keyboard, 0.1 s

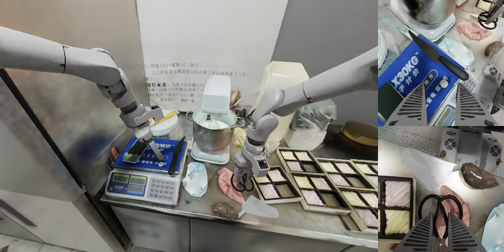R 241 614 425, -1 100 0, -99 -1 -13, 33. L -142 488 485, 25 96 9, 49 -4 -87, 75. Base. Camera 685, 0 58 81, 100 0 0

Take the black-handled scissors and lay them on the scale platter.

R> a5 r7 s4 i1 q5 x33 L> d17 r2 s6 e5 l1 x7
